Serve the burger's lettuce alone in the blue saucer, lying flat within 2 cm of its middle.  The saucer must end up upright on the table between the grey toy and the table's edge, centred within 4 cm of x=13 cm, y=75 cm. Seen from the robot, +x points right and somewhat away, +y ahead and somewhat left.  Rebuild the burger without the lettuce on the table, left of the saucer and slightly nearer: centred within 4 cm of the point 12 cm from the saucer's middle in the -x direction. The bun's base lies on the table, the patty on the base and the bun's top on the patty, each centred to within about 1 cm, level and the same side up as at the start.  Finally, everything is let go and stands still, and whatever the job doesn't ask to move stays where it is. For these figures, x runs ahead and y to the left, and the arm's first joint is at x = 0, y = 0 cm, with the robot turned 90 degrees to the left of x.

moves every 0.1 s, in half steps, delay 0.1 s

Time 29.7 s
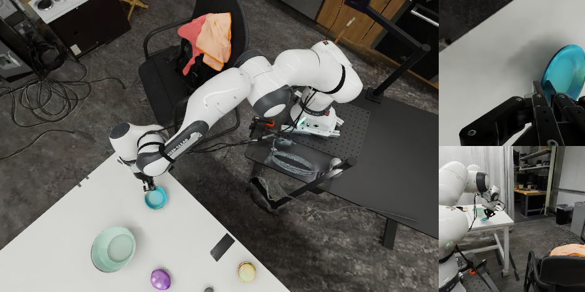C570 R430756293512593465528463411007e528657357

R592486442494464495493
R592486442494464495493
R591488444494464495493
R590490445496462495493
R589490447496462495493
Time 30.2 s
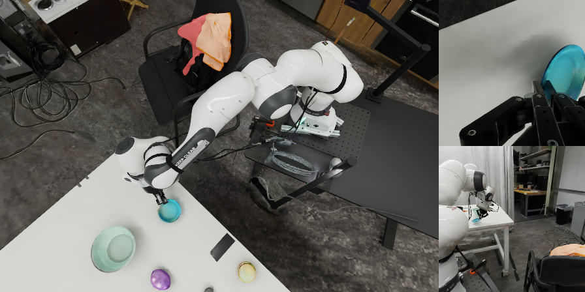C570 R443755279522590463545457422007e530655354

R588490449496462495493
R586490448497462496493
R583492449497466496493
R580494447496468498493
R578496446498476499493
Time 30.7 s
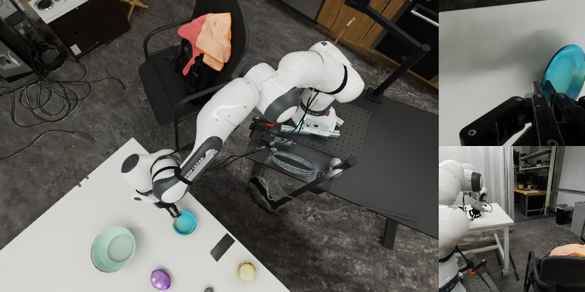C570 R458754266532588464559453435007e532655350

R577498448502484501493
R577500448504490502493
R577498448504494502493
R575494447
R577492448
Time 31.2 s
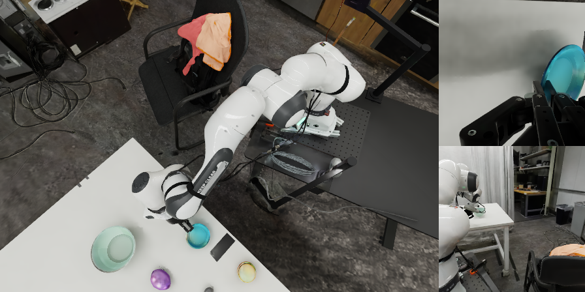C570 R471755253535587466563451440007e536654345

R575492447
R573494452505504503493
R556494466505504503493
R549498476
R541500483
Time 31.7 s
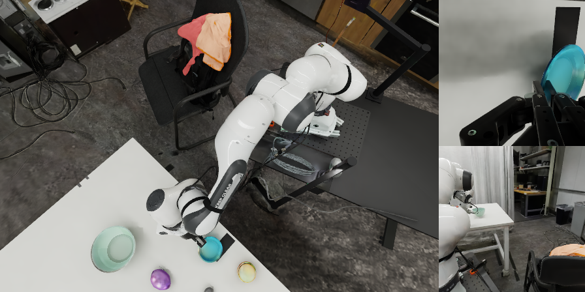C570 R482756242535588467564452440007e540653340

R537502486
R533500488
R528498490
R523500494
R520504497
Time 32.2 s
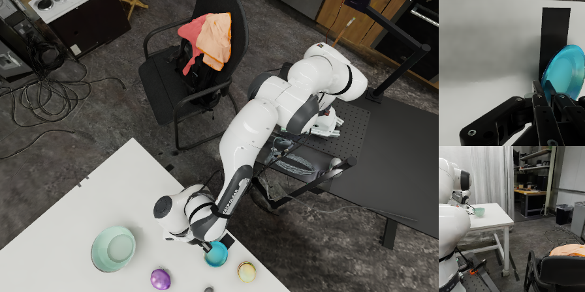C570 R486758238534588467564452440007e541653339

R517508498
R517510498
R516512495
R514510496
R511506497
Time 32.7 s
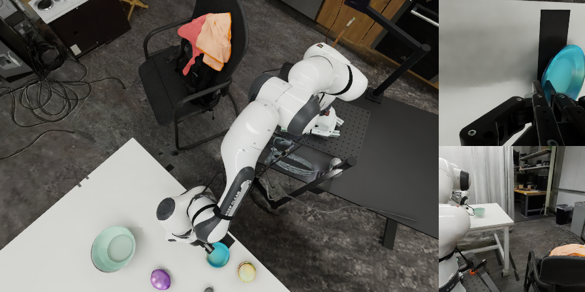C570 R488760238534588467564453440007e542653338

R508504497
R508502497
R507502499
R507502504
R503502506
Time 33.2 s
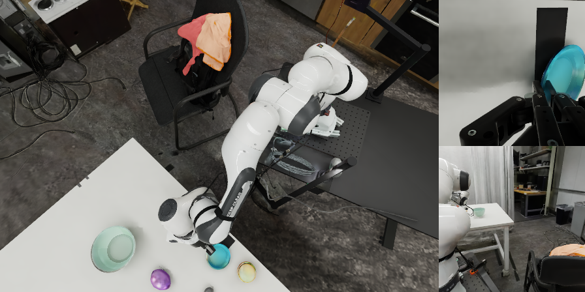C570 R488760237534588466563452439007e542653338

R503500508
R503500508
R503500508503498499515
R503500508501498498515
R501500507501498498514
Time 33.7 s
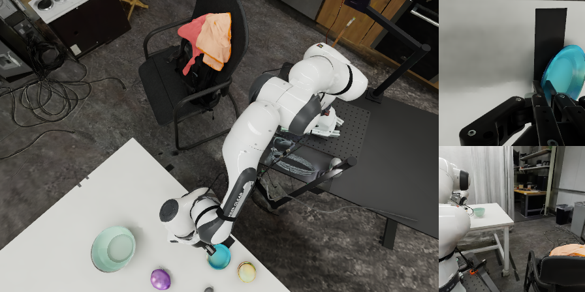C570 R489761237533589468563454438017e542652338

R499496502
R492470503
R486450504
R492418503503496504540
R499396502507494508540
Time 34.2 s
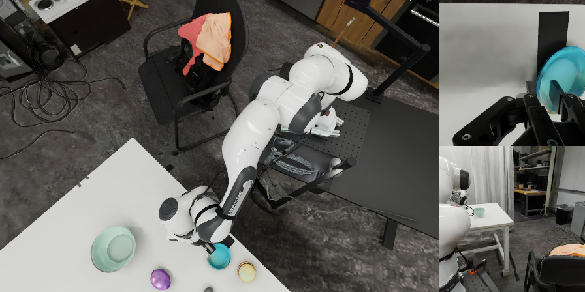C570 R488757239533589468564454438025e543650338

R525406486512492515540
R551424472518492518540
R572460461520490522540
R581486457522490523536
R580502456522490523528
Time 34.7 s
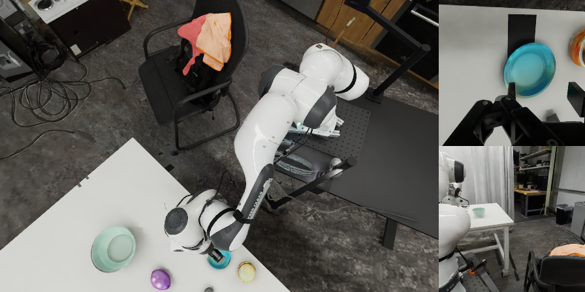C570 R496743233525594478572467439070e550642336

R571508456521492525519
R564506455518492525510
R562504451517492527500
R556502453516492526500
R548500455513494523500
